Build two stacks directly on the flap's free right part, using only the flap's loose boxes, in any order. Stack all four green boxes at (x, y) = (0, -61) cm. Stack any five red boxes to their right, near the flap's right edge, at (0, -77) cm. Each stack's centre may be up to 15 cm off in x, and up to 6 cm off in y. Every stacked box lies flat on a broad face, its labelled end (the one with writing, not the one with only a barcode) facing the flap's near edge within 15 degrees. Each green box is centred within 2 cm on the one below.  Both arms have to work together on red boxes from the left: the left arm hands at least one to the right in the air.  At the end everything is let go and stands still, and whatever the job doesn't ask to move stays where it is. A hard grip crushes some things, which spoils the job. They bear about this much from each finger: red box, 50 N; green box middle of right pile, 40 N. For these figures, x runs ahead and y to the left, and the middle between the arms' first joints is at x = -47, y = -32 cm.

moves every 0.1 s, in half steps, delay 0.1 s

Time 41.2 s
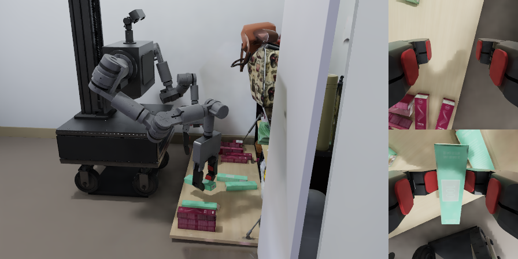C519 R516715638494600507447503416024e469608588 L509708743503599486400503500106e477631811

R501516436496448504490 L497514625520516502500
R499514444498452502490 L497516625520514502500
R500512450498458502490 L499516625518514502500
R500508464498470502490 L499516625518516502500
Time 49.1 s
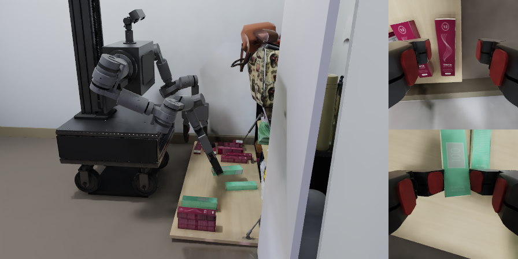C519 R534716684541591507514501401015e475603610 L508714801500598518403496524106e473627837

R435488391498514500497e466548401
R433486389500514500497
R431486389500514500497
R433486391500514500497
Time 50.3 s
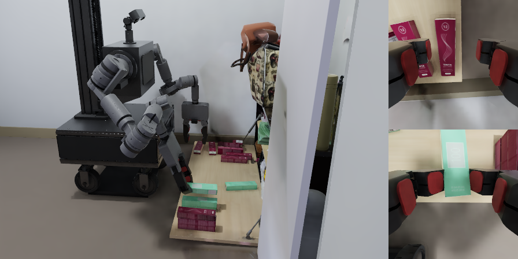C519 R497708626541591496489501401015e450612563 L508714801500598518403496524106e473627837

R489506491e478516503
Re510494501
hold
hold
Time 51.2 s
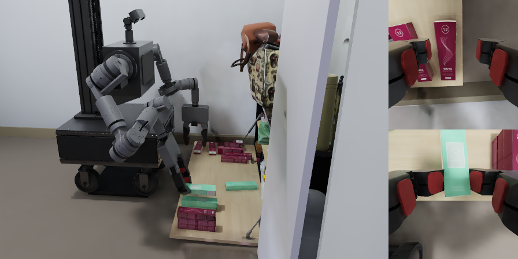C519 R496709625541591495488500401015e442618563 L508720800501598517403496524106e471628837

R506536503 L500546498
R502530504500502500497e517492504 L500532500e479516490
R502516502500502500540e526484501 L500516500500500500460e480514488
R500504500500500500540 L500502500500500500460
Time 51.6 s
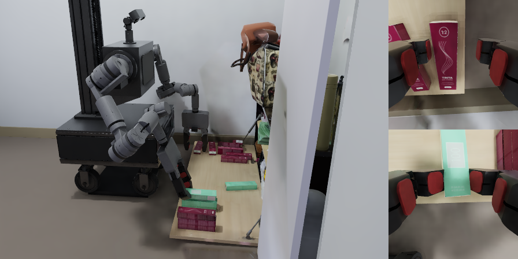C519 R496716626540591494485500401019e443619564 L508729800501598518403497524063e468630836

R500500500500500500540 L500500500500500500460
R500500500500500500540 L500500500500500500460
R500474500500500500540e528480501 L500500500500500500466
R500448500500500500526e538472502 L500500500500500500488
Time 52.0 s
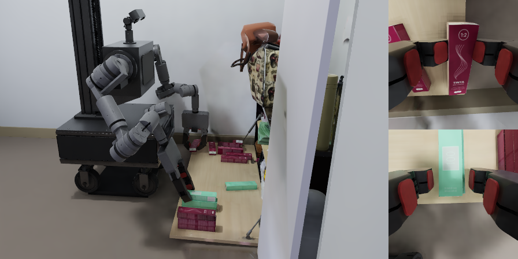C519 R496714626541591495485501401095e447617566 L508729800501598518403497524012e467631836

R512434521503514508512 L500474498e497504492
R529428545510530513500 L500446498e505502489
R536446566514540520500 L500444468500522500500
R546464583517546524500 L502448435500542500497
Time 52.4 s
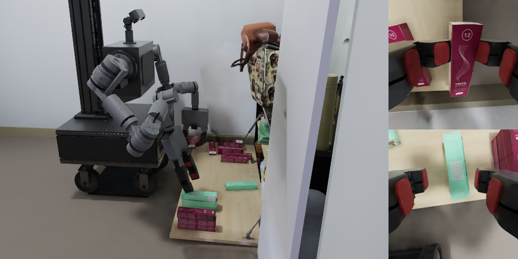C519 R501702631534594493470503405106e458613573 L508723799501598518404496527012e468631833

R548472581517550524500 L504466415498552500497
R546472581517550524500 L505482405498558500497
R548470583517550524500 L505488405498560500497e510510434
R548470587517550524500 L506488401498560498497e504512431
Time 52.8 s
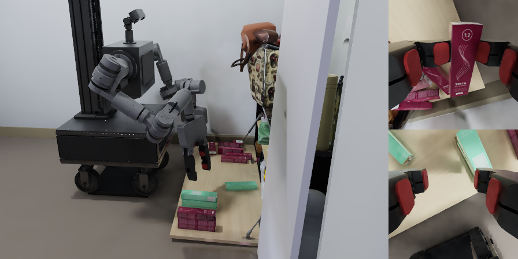C519 R511696648514599496436505423106e471607592 L508716781508599515422497562012e476630824

R543472577517544522500e534460581 L505490403500558498497
R540474570514540520500e526456571 L505490405500558500497
R528482553510530515500 L505490403498558500497
R521486538507520509500 L505488401498560498497e479516428
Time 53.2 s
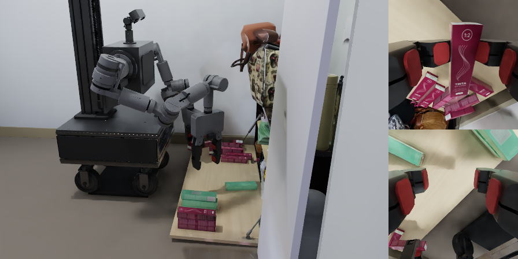C519 R522690664498600506413501450106e478598608 L509714758514599509461497592012e478630809

R508494519504508504500 L503488401498560500497e475514426
R503498506 L503488401498558500497
L505488401498558498497
L505488401500560498497e497492438
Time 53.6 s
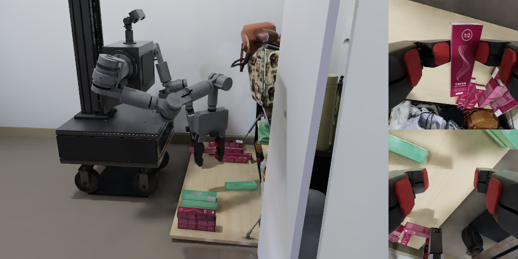C519 R523689667496600508412500453106e480595611 L510712737516599501505498600013e477631796

L505488401500560500497
L505488403498558500497
L503488401498558500497e512476450
L505488401498560500497
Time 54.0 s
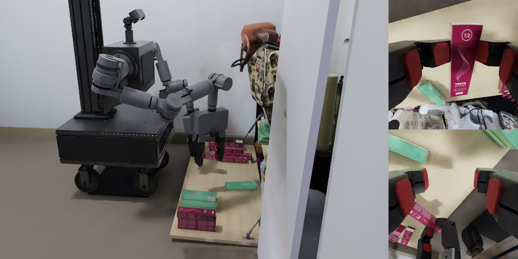C519 R523689667496600508412500453106e480595611 L511709717516599494547498588013e479626785

L505486401498560500497
L505486401498558500497
L503486407498554500497e514460446
L502488415498550500497e508460449
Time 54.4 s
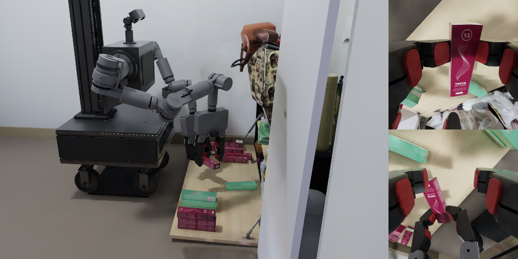C519 R523689667496600508412500453106e480595611 L512707699512599488577498564013e484619776

L501492439498536500497
L502496462500522500497
L499496478500510500497
L500498496
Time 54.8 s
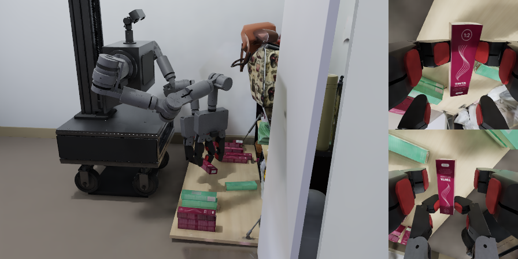C519 R523689667496600508412500453106e480595612 L512706687508599485590499543013e486611769

hold
hold
R499520512500502504500
R501540524499504508500
R500556534499502510500
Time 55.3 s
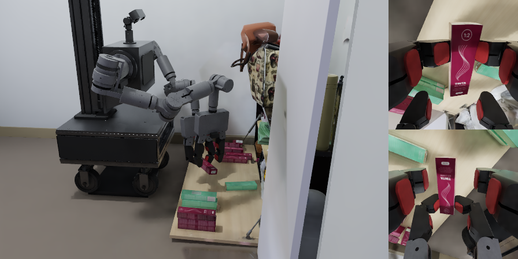C519 R522694669492599508411497455106e480594616 L512706687508599485590499543013e487611769

R498566538499502510500
R501552526
R497540508
R499518506502500500460
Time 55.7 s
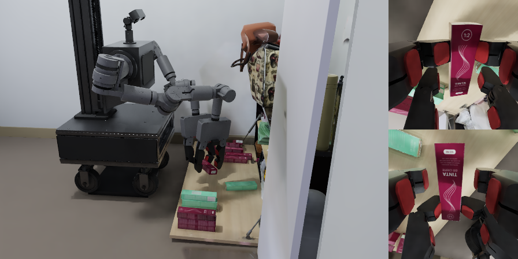C519 R523704674489599508411494455106e479591626 L512706687508599485590499543013e487611769

R500504502500500500460
R500500500500500500460
R500500500500500500460
R498500502500500500462
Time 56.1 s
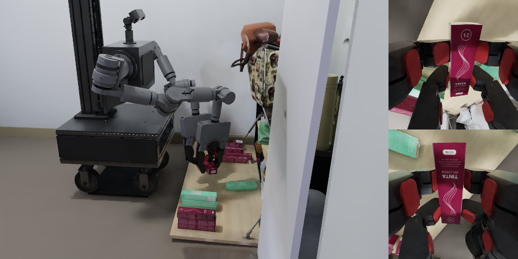C519 R522706673489599507410493456035e479592626 L512705686509598484590499543012e487610769

R500500502500500500477
R500500500500500500481 L504492504500500500540
R500500500500500500481 L507484505500500500540
R500502500500500500482 L511484511500500500540
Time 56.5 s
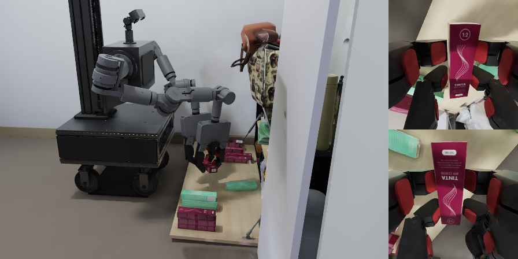C519 R522706673488599507411493455029e479592626 L513704688509599485590498543052e488610770

R500500502500500500483 L513486511500500500540
R511500475500500500485 L497486529500500500540
R522502449500498500485 L479486547500500500527
R514500412500484500485 L480492583500492500517
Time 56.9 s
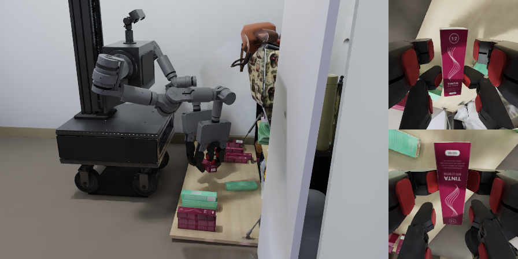C519 R524706670489599508411493455026e479593620 L512701693509598485590499543104e489612776

R499496389502470498490 L490492604500486500500
R487496373502462498490e495530372 L537512596502472500500
R478500364502458500490e487520373 L584530585502458500500
R472498364502456500490 L604534580500452498500e492520539
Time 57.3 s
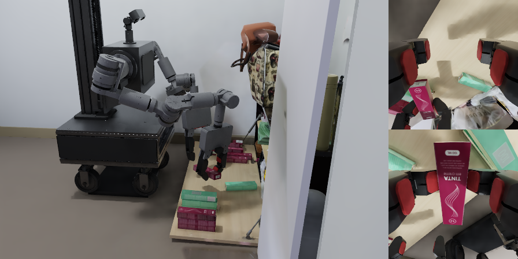C519 R523704643489599505426495433026e478597600 L519703713511599487580499560106e489619788

R476496362502458500490 L601534575500452500500e491516529
R476498364502458500490 L602536577500452500500
R476498366502458498490 L601534573500454500500
R477496370504456498490 L603532573500452498500
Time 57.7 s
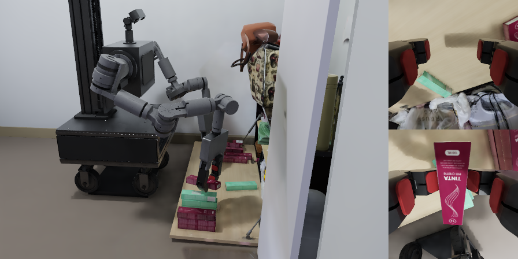C519 R519704615489599503452497412026e472599579 L540710729515599492554499584106e489620794

R476496366504456500490 L605534574500452498500
R479496374502460500490 L594530565500458500500
R481496387502464498490 L590526560500460500500
R485498419502474498490e470504463 L565518543498472498500e527468507
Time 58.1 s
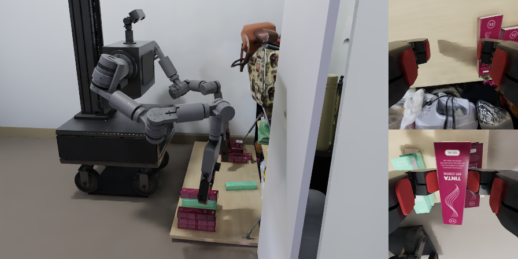C519 R514703589489599501481499402026e464598565 L561717744517598498523498597106e493616796

R490500447500484500490e482508482 L541512527500482498500e521474510
R495500476500492500490 L520504512500492500500
R500500496 L506500503
hold
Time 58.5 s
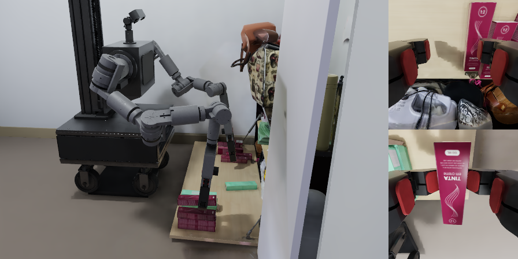C519 R512703582489599501488499401026e461599561 L566719748518598499515498599106e496612796

hold
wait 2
R498516500500498504490 L502518498
R496532502501498508490 L502538496
R498532502 L502532496
